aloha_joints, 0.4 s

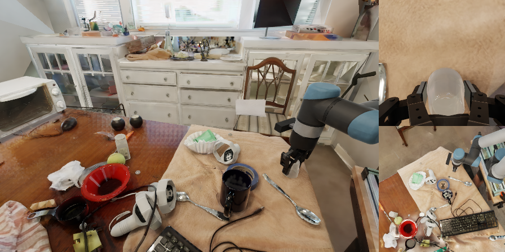R joints -215 -90 148 -149 -90 -3, 330 -68 35, 1 -1 -100, -53 -85 0, 47. Camera 383 529 502, 45 -72 -52, -85 -53 -1
[-3.749, -1.576, 2.586, -2.593, -1.573, -0.050, 0.55]

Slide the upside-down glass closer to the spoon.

[-3.750, -1.578, 2.582, -2.581, -1.573, -0.051, 0.15]
